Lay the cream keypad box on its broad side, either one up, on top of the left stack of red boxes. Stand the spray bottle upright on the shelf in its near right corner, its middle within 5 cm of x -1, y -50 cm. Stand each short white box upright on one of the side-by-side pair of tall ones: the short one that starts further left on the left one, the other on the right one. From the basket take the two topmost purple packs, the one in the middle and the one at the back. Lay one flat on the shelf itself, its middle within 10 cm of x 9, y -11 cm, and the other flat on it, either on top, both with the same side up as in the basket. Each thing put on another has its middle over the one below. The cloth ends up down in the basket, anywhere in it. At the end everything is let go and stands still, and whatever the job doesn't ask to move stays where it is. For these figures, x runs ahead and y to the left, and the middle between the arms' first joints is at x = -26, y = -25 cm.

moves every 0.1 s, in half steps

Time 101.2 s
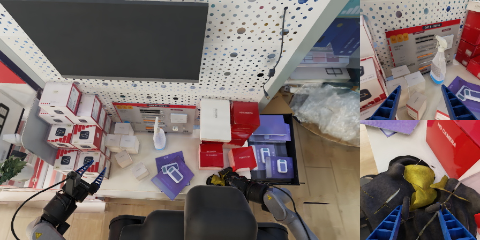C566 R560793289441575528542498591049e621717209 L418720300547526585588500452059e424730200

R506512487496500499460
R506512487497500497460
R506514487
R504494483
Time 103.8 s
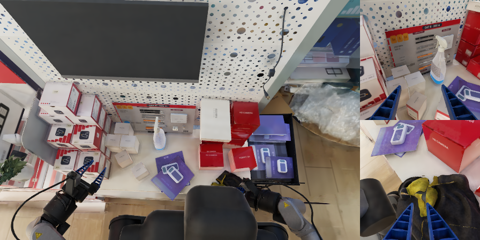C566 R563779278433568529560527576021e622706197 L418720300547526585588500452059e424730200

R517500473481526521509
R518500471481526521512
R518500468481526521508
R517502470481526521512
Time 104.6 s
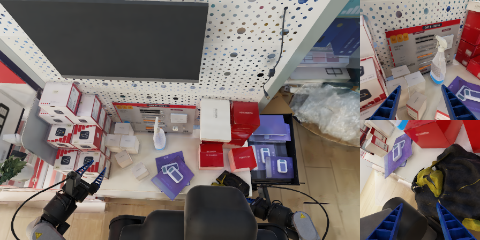C566 R568779268425554538567564539052e615704185 L418720300547526585588500452059e424730200

R516508474480526522508
R512510476480526522512
R512512476481526521509
R509516476481526521512
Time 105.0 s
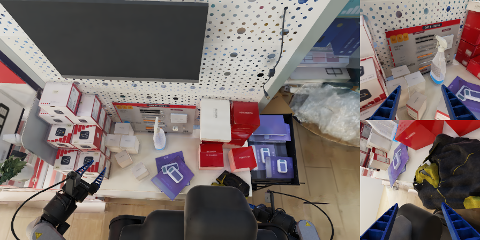C566 R571781264425548546561577517067e611705181 L418720300547526585588500452059e424730200

R508520478478526521508
R505526481480524522512
R505528484480524522509
R503530490481524521511
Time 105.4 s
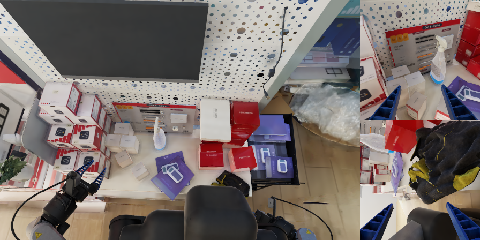C566 R573786261427544553549587495082e607708180 L418720300547526585588500452059e424730200

R500530490484522520507
R497530495485520519507
R496528499489516514500
R496520502492512509500
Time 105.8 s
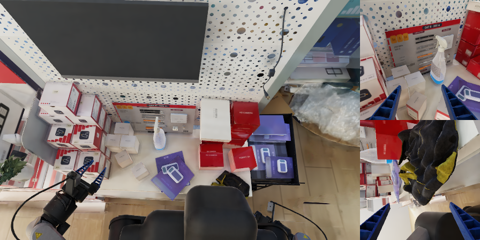C566 R573792260430541558537591481090e604712180 L418720300547526585588500452059e424730200

R496516502494508508500
R497514503495506506500
R495512503496504505500
R495510503
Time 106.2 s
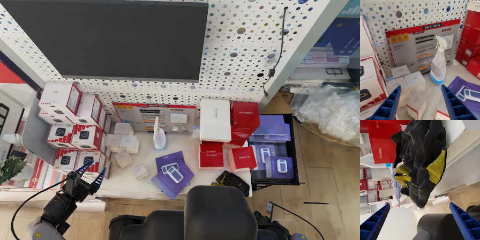C566 R572794260431541559533591477090e603714181 L418720300547526585588500452059e424730200

R495510503497504503500
R496510502497504503500
R496510502497504503500
R499506502
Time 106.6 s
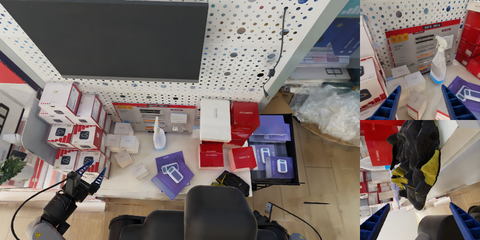C566 R572796261431540561531591474090e602716181 L418720300547526585588500452059e424730200

hold
hold
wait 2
R482502513
R466504526
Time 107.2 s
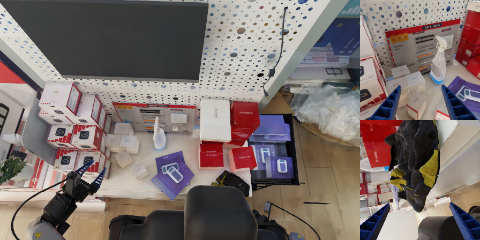C566 R570797263432541561531591474090e602717182 L418720300547526585588500452059e424730200

R458504536
R457506537
R458506536
R460504534
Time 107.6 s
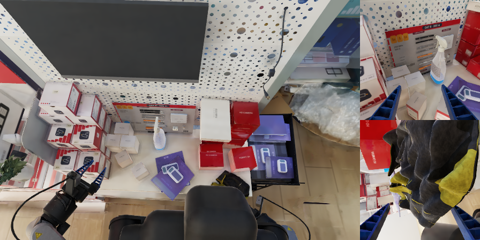C566 R562799270432541561531591474090e601720184 L418720300547526585588500452059e424730200

R477502520500498500460
R489498507502498501460
R500500500500500500460
R500500500500500500460
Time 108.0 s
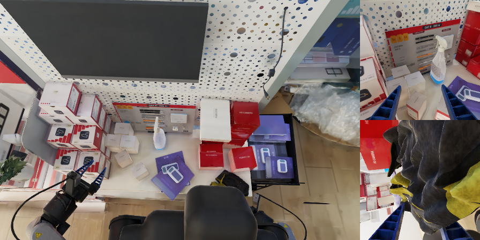C566 R559799271431540560530592474037e601721185 L418720300547526585588500452059e424730200

R500500500500500500460
R500500500500500500471
R501500498500500500482
R501500498500500500483
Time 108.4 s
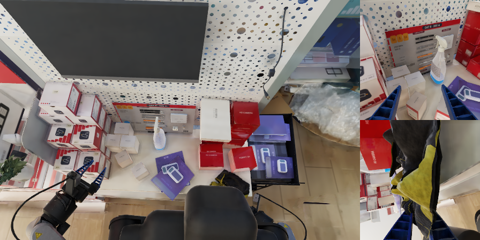C566 R559798271431540560530592474018e601721185 L418720300547526585588500452059e424730200

R500500500500500500483
R500476500
R501452498
R503438497
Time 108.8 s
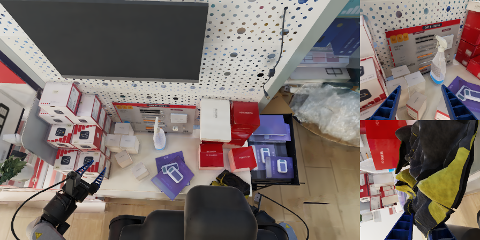C566 R559792272431540561530592474016e602717183 L418720300547526585588500452059e424730200

R501436498
R500438497
R500440497
R500466497
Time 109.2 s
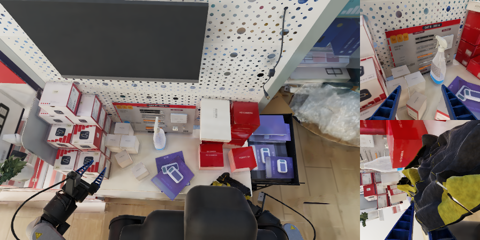C566 R560781271431540561530592474016e606709179 L418720300547526585588500452059e424730200

R500488497
hold
hold
hold
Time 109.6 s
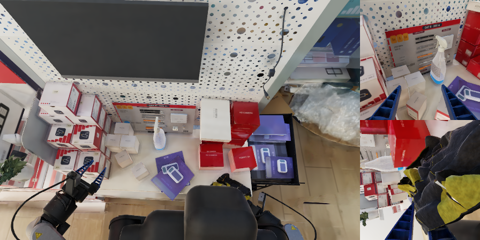C566 R560780271431540560530592474016e606708179 L418720300547526585588500452059e424730200

hold
hold
hold
hold
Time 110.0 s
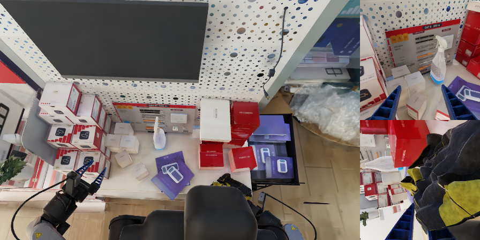C566 R560780271431540560530592474015e606708179 L418720300547526585588500452059e424730200

hold
hold
hold
hold
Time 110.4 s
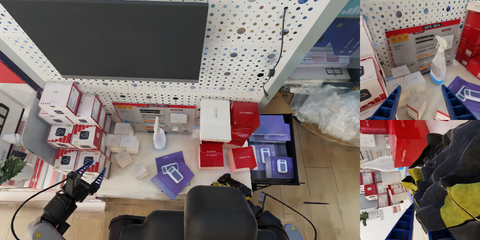C566 R560780271431540560530592474015e606708179 L418720300547526585588500452059e424730200

hold
hold
hold
hold
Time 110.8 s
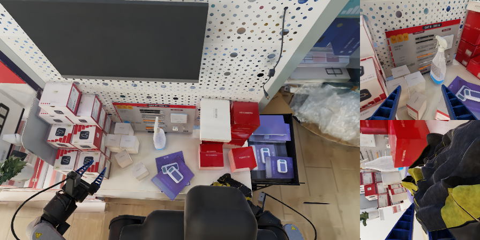C566 R560780271431540560530592474015e606708179 L418720300547526585588500452059e424730200

hold
hold
hold
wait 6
R507472498500502497490
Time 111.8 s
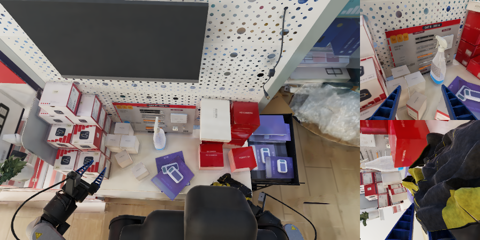C566 R560779271431540561530592474015e606706178 L418720300547526585588500452059e424730200

R513442493501504496490
R524416486501508496490
R531402484501510496490
R557412487501514493490
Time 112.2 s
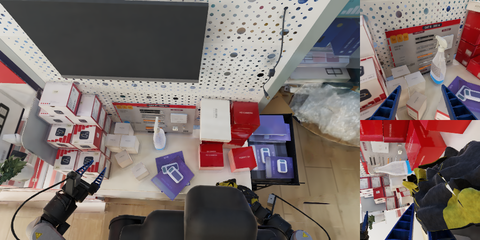C566 R566761270436541565531591473015e605693172 L418720300547526585588500452059e424730200

R579428491499518492490
R584456498498518493490
R576478502499516494490
R576488505499516494490
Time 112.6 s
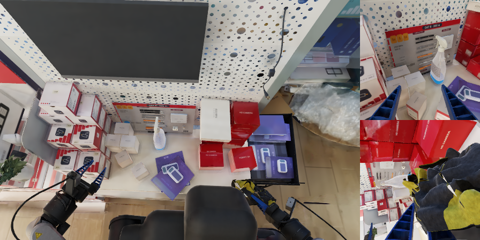C566 R581752270446543572531590469015e601684168 L418720300547526585588500452059e424730200

R549492503498510496490
R549494506498510496490
R562492512501514496490
R576492515499518494490
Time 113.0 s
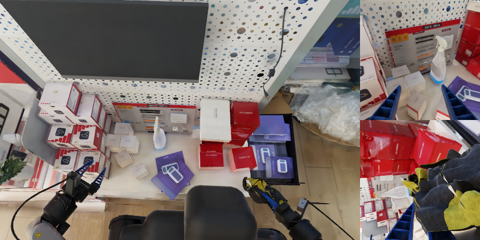C566 R593750271454545577530589466015e601683168 L418720300547526585588500452059e424730200

R548494510500512497490
R545498521501510496490
R556500532498514496490
R565498540499518494490
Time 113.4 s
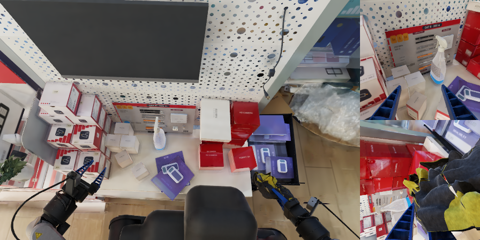C566 R604750276464547580529588462015e604683169 L418720300547526585588500452059e424730200

R541498525501510496490
R535502533500510497490
R544506548498516496490
R546506555499516494490
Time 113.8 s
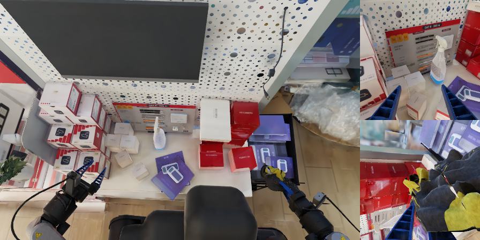C566 R613750284474549583527587458015e609683173 L418720300547526585588500452059e424730200

R525504536500510497490
R523508539500510497490
R529514554498512496490
R531514563498512496490
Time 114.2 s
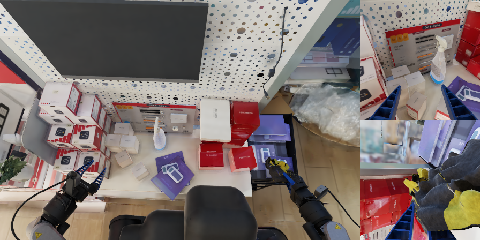C566 R620752294483550585525586455015e616682179 L418720300547526585588500452059e424730200

R519510541500508497490
R514514540500508497490
R520524555498512496490
R520526565498512496490
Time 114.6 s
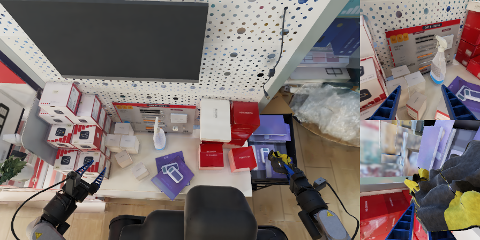C566 R624756304491551586523585452015e624682189 L418720300547526585588500452059e424730200

R510518542498506499490
R503524541497504497490
R504534547498506496490
R496532546498504496490
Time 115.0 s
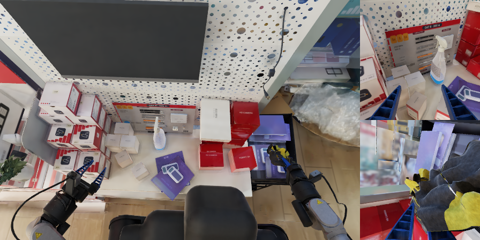C566 R625761313496553585522583449015e630683200 L418720300547526585588500452059e424730200

R498526537
R499516527498502499490
R501514521
R499514520
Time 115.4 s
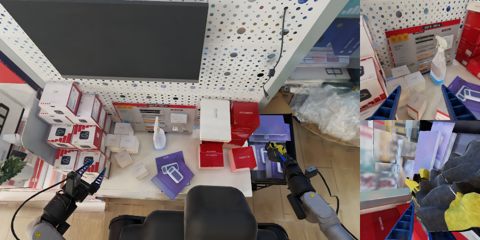C566 R625765318498554584521583448015e633684207 L418720300547526585588500452059e424730200

R501512518501502498490
R500510516
R498508512
R501506511498502499490
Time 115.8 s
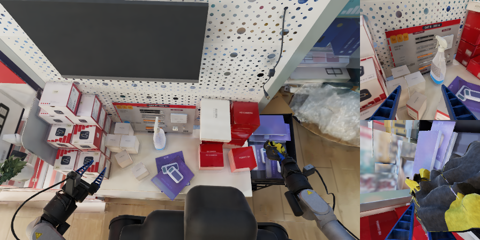C566 R625767320499554584521583448015e633686210 L418720300547526585588500452059e424730200

R501506511
R500506510
R502508510
R502504507
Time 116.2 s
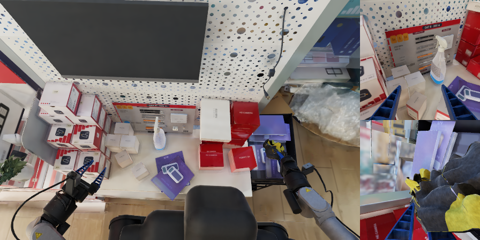C566 R625769322499554584521582447015e634687212 L418720300547526585588500452059e424730200

R502502504
hold
hold
hold
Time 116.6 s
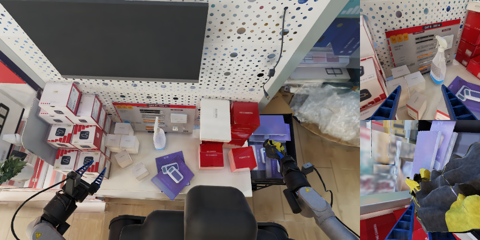C566 R625769322499554584521582447015e634687213 L418720300547526585588500452059e424730200

hold
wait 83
R516514515
R533530532
R544536541
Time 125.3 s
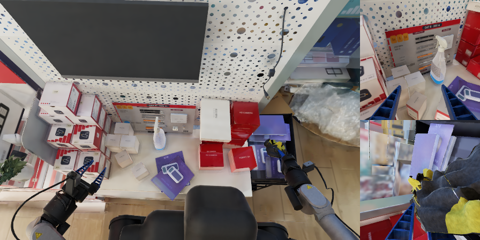C566 R629773326499554584521582447015e633692215 L418720300547526585588500452059e424730200

R545536544
R531522532
R521528528
R520544526
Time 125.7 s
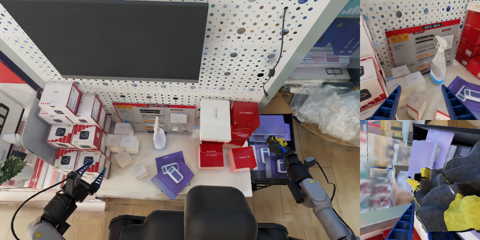C566 R636780332499554584522582447015e632700220 L418720300547526585588500452059e424730200

R494544508
R466534491
R454536481
R456542475
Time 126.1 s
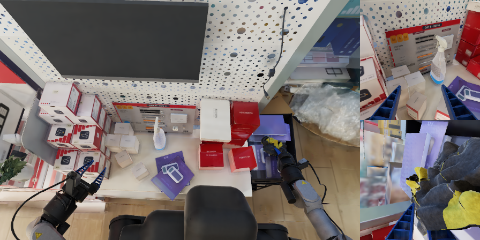C566 R630788331500554584522582448015e629708219 L418720300547526585588500452059e424730200

R462542477
R465542480
R473542483
R478544482
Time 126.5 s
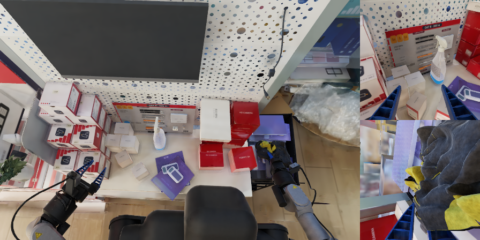C566 R623796328499554584522582448015e624715216 L418720300547526585588500452059e424730200

R486542486
R492538491
R498522496500502500524
R500504500500502500524
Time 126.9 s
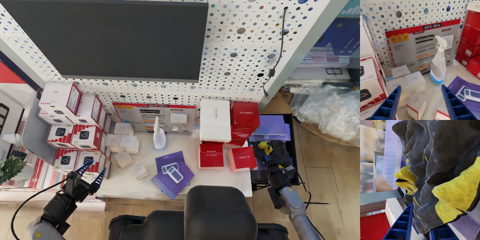C566 R621802326500554584521582447027e620721215 L418720300547526585588500452059e424730200

R503498503500502500518
hold
hold
hold
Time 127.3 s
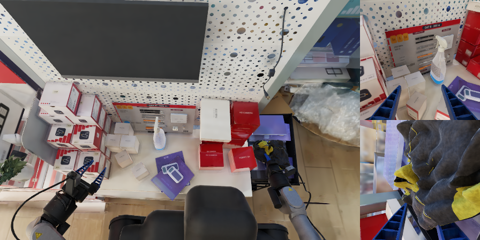C566 R622802326500554584521582447038e620721215 L418720300547526585588500452059e424730200

hold
R500488484
R499478469
R502474456
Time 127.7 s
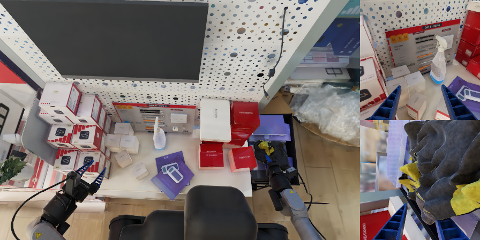C566 R621799323500554584521582447038e621718212 L418720300547526585588500452059e424730200

R504472454
R504462454
R504452454
R507432459
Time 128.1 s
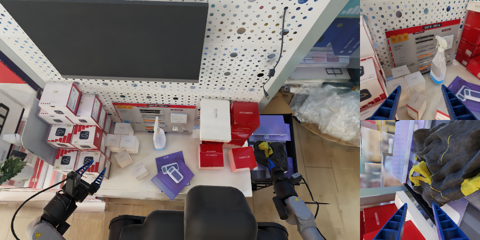C566 R622789314500554584520583447038e624709204 L418720300547526585588500452059e424730200

R508420465
R507430472
R504448475
R504474485
